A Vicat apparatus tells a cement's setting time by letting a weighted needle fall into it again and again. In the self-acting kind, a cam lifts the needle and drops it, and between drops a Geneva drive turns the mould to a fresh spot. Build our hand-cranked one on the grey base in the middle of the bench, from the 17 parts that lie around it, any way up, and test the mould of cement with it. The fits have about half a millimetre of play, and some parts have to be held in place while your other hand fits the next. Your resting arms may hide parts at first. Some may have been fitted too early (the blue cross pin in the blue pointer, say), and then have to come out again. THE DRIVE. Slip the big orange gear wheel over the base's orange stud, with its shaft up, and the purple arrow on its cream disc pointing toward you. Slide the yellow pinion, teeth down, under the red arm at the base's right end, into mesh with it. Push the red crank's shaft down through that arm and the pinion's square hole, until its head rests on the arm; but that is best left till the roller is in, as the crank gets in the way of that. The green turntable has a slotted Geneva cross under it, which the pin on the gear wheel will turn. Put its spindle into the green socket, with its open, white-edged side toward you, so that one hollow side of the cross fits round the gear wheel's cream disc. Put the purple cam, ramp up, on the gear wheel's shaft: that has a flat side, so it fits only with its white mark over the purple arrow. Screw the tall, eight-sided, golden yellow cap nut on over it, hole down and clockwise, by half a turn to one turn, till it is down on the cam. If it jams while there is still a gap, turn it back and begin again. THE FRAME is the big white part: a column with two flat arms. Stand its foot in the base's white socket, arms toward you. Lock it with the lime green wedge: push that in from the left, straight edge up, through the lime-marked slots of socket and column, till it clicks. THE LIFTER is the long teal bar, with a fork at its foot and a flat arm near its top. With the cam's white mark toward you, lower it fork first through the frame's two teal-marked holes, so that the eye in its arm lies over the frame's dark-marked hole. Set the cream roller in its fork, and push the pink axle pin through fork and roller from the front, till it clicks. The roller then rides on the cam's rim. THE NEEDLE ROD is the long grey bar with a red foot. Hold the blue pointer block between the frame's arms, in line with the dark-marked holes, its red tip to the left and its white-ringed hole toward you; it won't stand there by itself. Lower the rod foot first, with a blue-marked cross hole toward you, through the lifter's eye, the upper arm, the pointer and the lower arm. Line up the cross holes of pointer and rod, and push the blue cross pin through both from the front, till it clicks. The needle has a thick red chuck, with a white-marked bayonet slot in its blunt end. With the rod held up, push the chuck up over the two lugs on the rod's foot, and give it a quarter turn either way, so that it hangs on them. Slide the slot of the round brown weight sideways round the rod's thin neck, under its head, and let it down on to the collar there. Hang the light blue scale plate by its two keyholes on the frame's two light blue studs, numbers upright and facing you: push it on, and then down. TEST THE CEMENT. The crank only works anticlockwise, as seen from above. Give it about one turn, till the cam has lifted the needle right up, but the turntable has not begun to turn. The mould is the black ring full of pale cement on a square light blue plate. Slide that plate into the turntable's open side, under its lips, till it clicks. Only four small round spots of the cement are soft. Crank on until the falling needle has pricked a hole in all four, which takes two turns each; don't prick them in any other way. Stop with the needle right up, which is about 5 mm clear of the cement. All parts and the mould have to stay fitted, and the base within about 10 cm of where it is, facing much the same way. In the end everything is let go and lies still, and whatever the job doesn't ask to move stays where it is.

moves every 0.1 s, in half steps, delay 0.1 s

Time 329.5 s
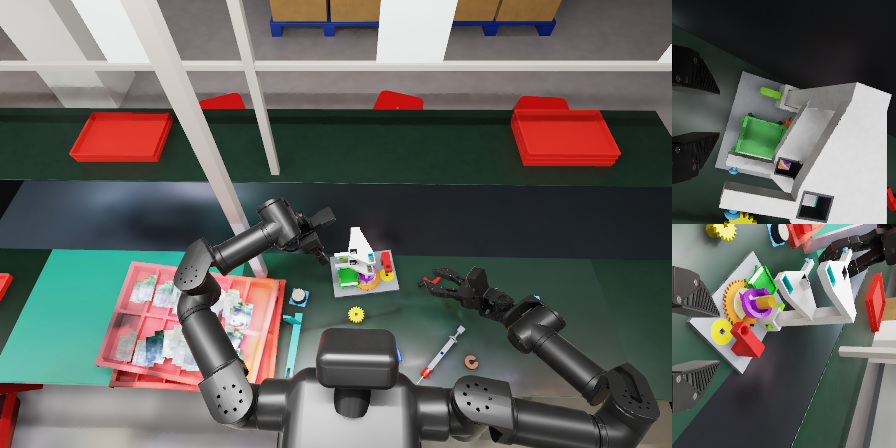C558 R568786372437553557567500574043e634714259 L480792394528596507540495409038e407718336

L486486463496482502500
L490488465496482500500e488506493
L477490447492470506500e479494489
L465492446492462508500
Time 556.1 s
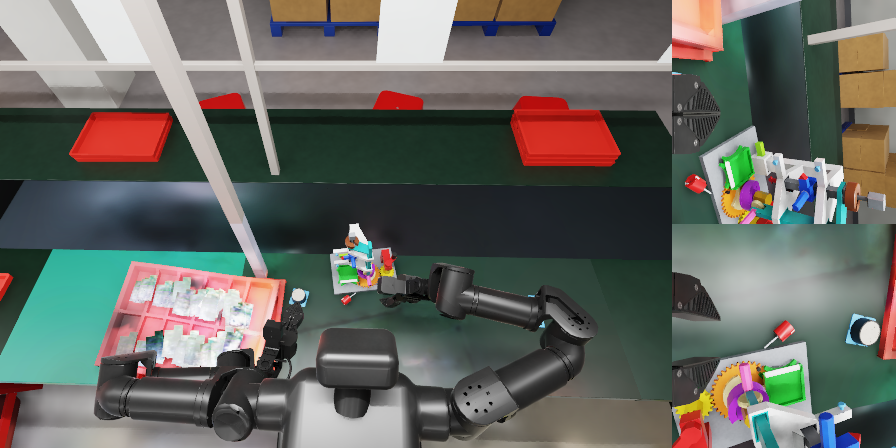C558 R530798362463590524508477597036e623719305 L459784348518546587598500479000e369723281

R462512498499482482500 L443490459492510506500
R474506500501490488500 L456496475494506504500
R474506502501490490500 L455492477494504504500
R470510500499486486500e453484551 L448482469494506502500
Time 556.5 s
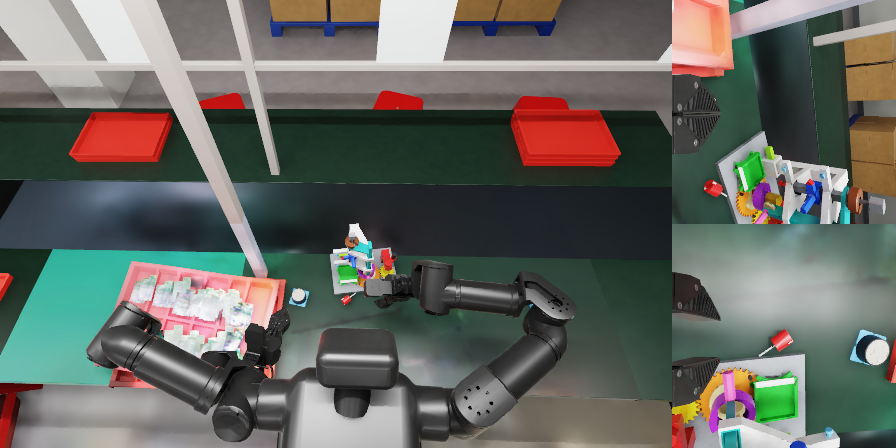C558 R525801362470593521497477597036e615719316 L450781342522549584597501474000e375699300

R466514500499484482500e441480558 L438484464492506504500
R478508503499488488500 L455492477494504504500
R476508503499488488500 L455492477496504502500
R474512504501488484500 L448482469496508500500
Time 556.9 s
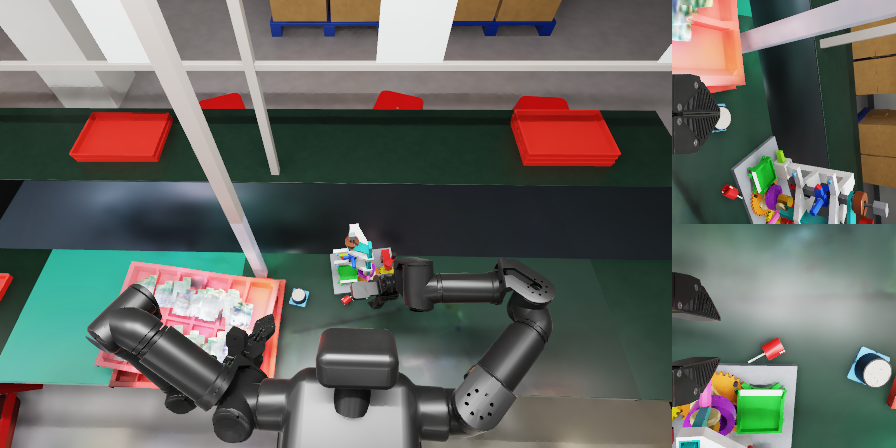C558 R520803362478596518486479597036e606716324 L441777335525553581595500470000e382686305

R464514500501484482500 L436484464492506504500
R478510501499488488500 L457490477494504504500
R478508505499488488500 L457488477496504504500
R476512507499488484500 L448480469494508502500
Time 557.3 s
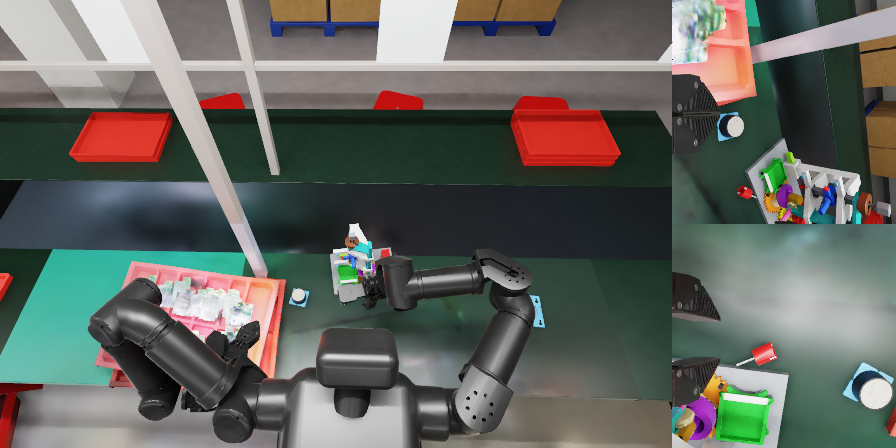C558 R515805362485598516476481595036e596715331 L432775330527557578594501467000e386680306

R468514504501484482500 L436482466492508504500
R480510503501490488500e447476521 L457490477496504502500
R472514506499486484500e427470522 L481498489
R463518512500478474500
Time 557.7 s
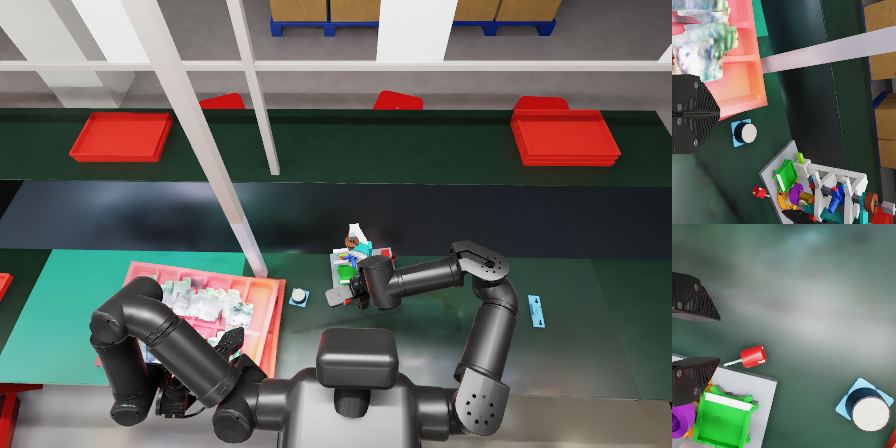C558 R509808362496599514465485593036e582710337 L422771324530560575593500463000e389676306

R454520509500476474500
R462518506501480478500
R472514508501486482500 Le499490488
R484508505501492490500 Le499488486
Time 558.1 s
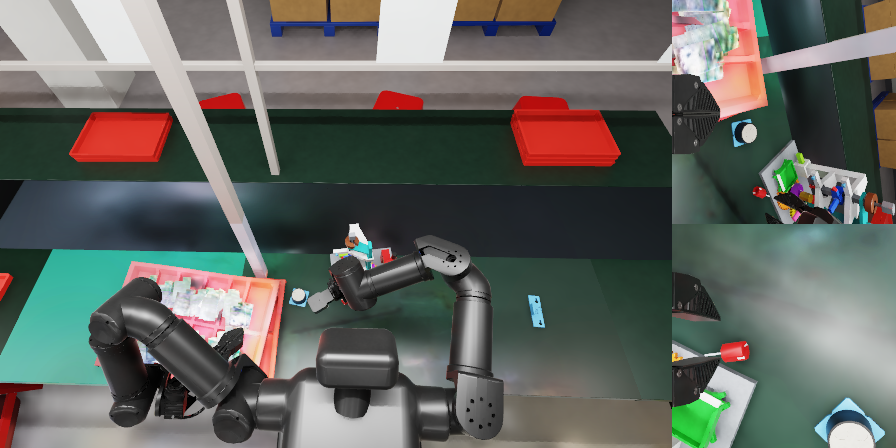C558 R502812363509599514451492587036e565706340 L422771324530560575593500463000e388677306

R486506507502494492500
R486506505499492490500e470512500
R484506503499492490500e472516500
R486510499500494492500
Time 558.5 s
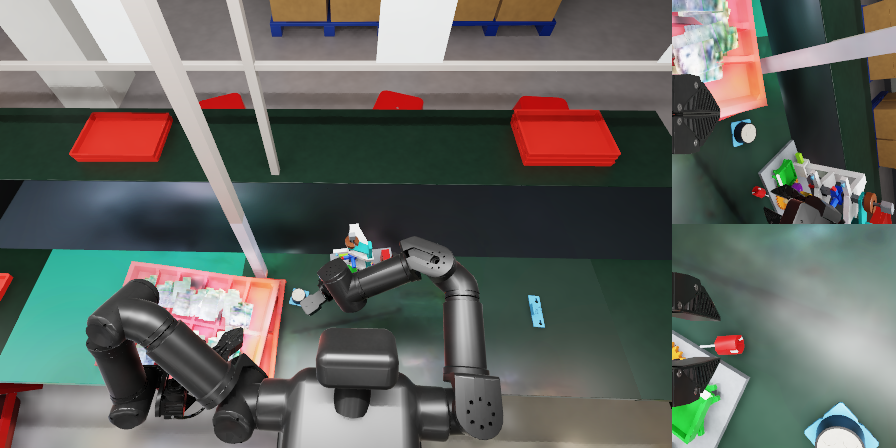C558 R499813365515598515445496584036e557706341 L422771324530559575593500463000e388676304

R486508501500492494500
R486508501500492492500 Le501488488
R488506505502494492500 Le501488486
R492502502e492518500
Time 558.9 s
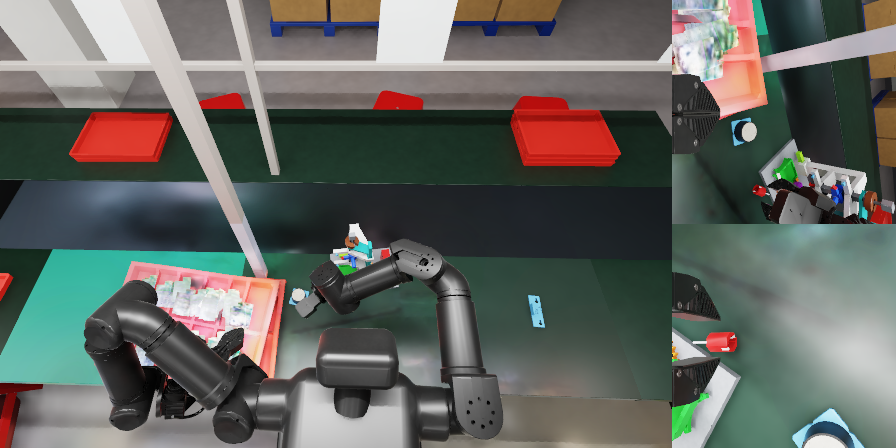C558 R496815365521597515441500581036e551708340 L422771324530559575593500462000e388675303

R498504496
hold
hold
hold
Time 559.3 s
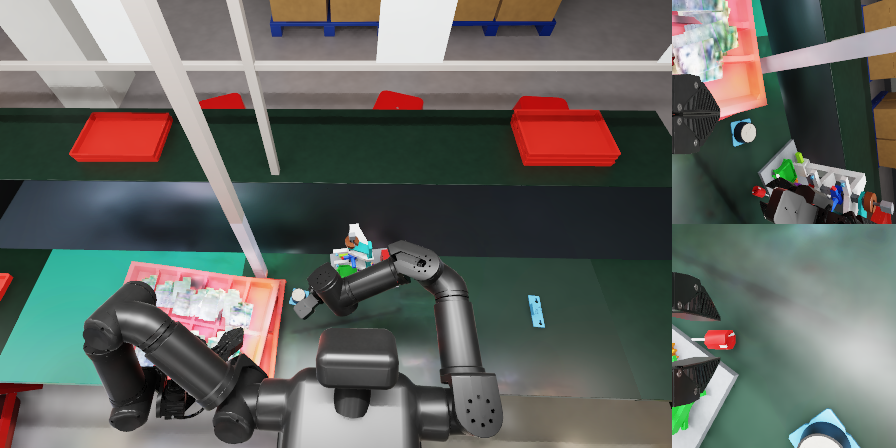C558 R496815365522596516440500580036e550709340 L422771324530559575593500463000e388675302

hold
hold
hold
R500506500
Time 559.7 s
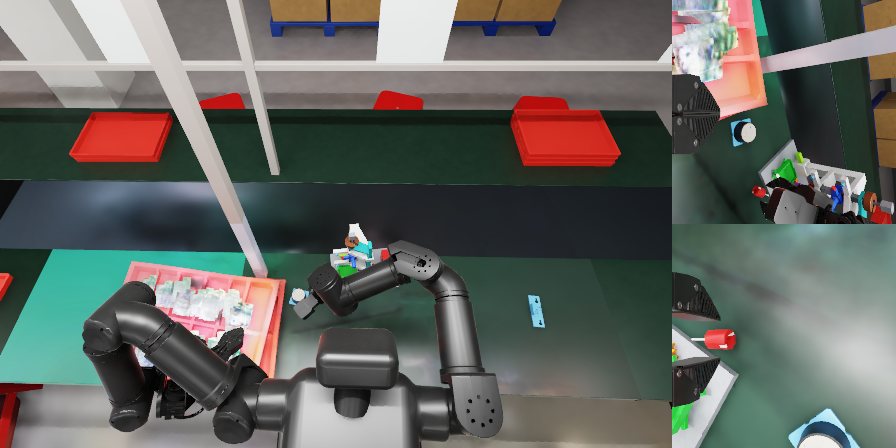C558 R495815365521596516440500580036e550710340 L422771324530559575593500463000e388674302

R500514500
R498532500
R498546500e502548500
R502550494
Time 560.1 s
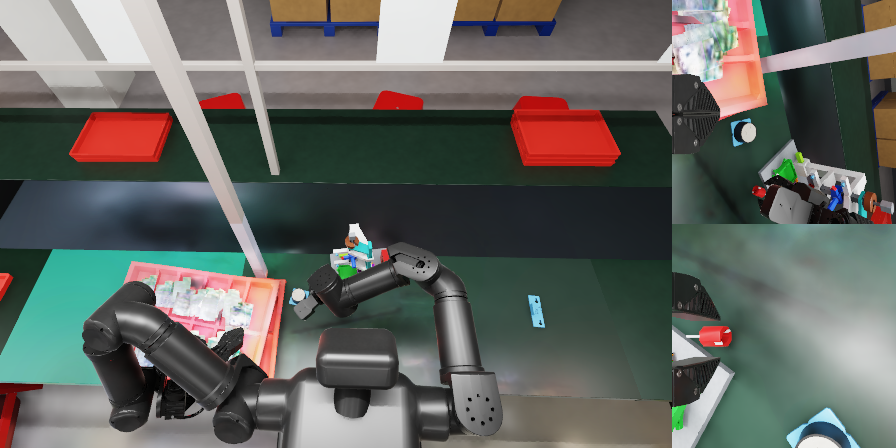C558 R495818366521596516440500580036e550712340 L422771324530559575593500463000e388674302

R506546496498502500500
R506536502
R506532504
R504518504e510524497
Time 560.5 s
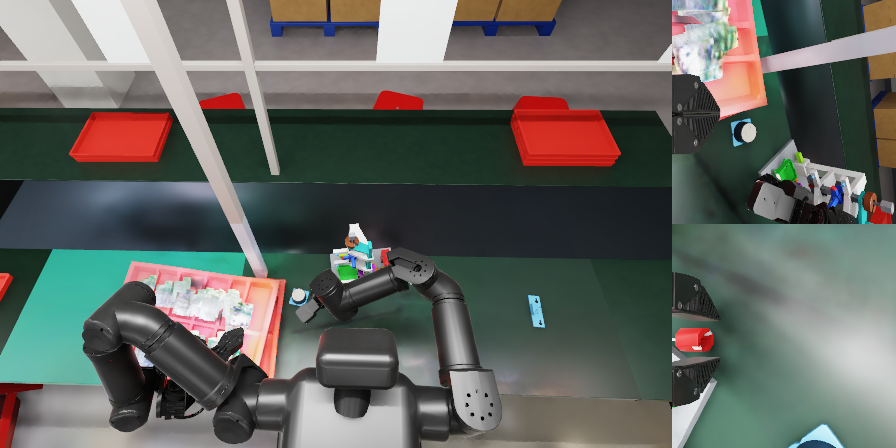C558 R496827365521597515440500580036e550720340 L422771324530559575593500463000e388674302

R502508502e510518499
R500504496498500502464
R498500498498500502464
R500500500500500500474
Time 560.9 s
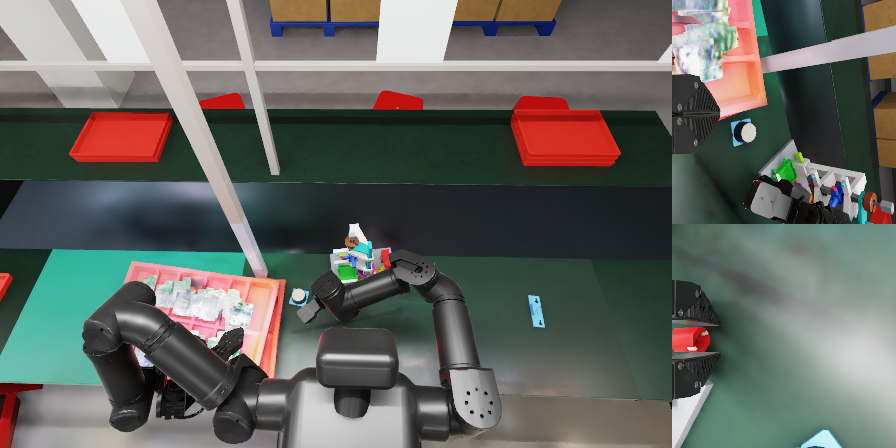C558 R496829365521597515440500580025e551723340 L422771324530559575593500463000e388674302

R500500500500500500477
R500500500500500500477
R500500500500500500477
R500494500
R500488502
R500474502
R500462502
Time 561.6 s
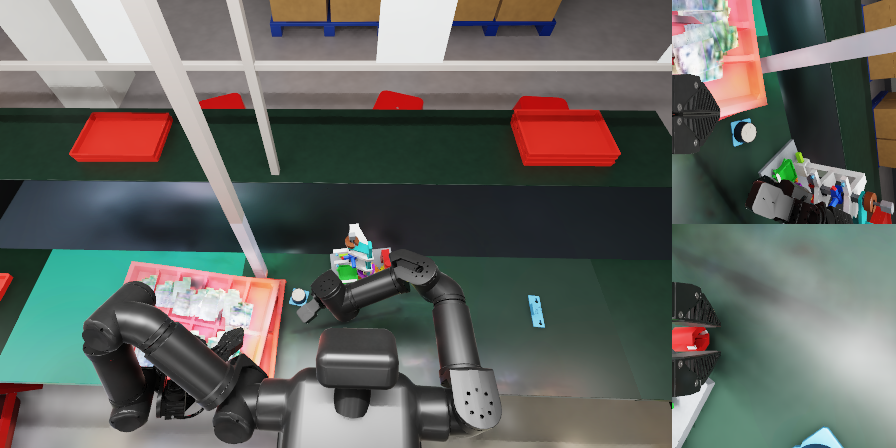C558 R496828365521597515440500580024e552722340 L422771324530559575593500463000e388674302

R500450502e516484503
R500444502e518482503
R498468502
R496488504
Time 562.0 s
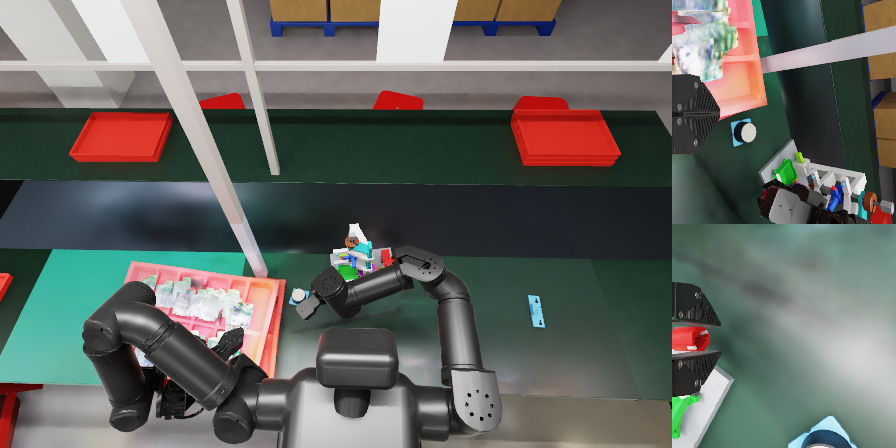C558 R496819365521597515440501580024e554719341 L422771324530559575593500463000e388674302

hold
hold
R502492500498502504490
R502486498496504508490
R506476494495510520490
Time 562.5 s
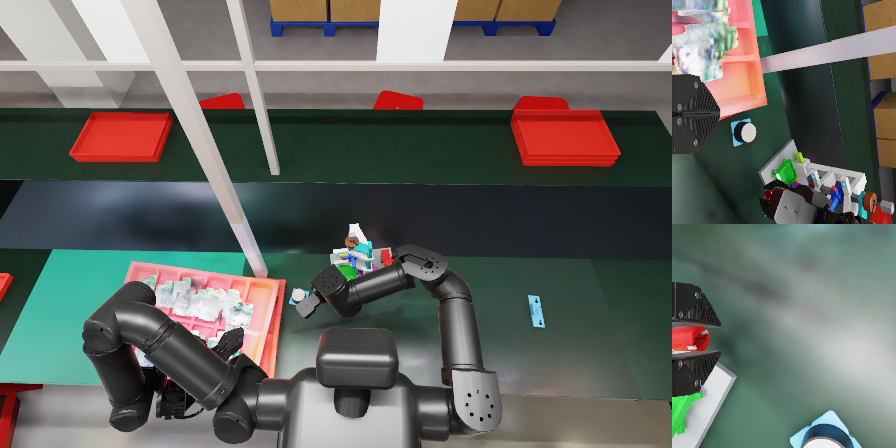C558 R496817365519597514441500581024e557718341 L422771324530559575593500463000e388674302

R505468490492512529490
R511462489490516533490
R507460490490516535490
R509460487488516535490 L514504505500502498514e497494488
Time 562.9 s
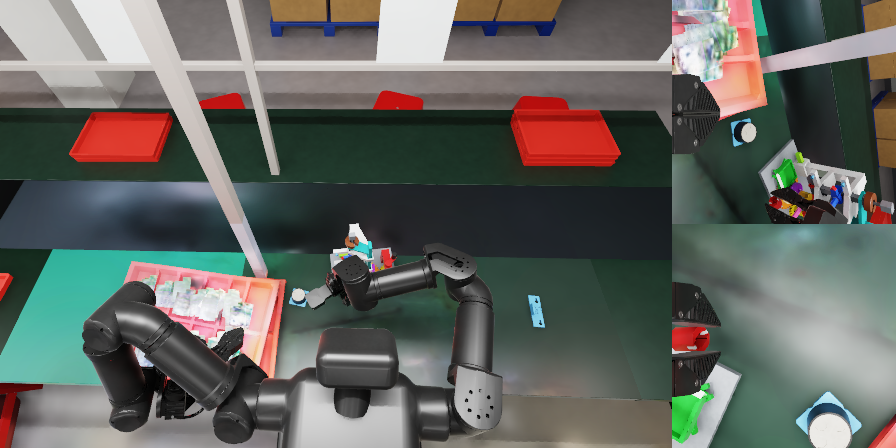C558 R498810364501600508449494586024e573720339 L422771324530559575593500463000e388674302

R507460488488516535490 L529508508502504496509e493498484
R508466492490514531490 L547510515506506494513
R508472492492512527490 L563516520507510490508
R508476492493512522490 L565514520507510490506
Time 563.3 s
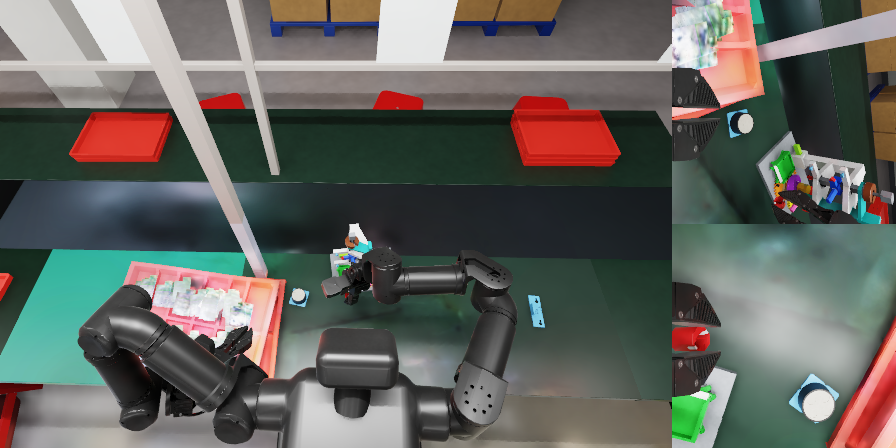C558 R499803362478598501460490591024e590725333 L429774326534557574591498459011e385676300

R506478492493510520490 L565514520507510490510
R504480494493510522490 L569514520507510488509
R506480494493512522490 L571516520507510488506
R506488496495508514490 L545508513506508492500
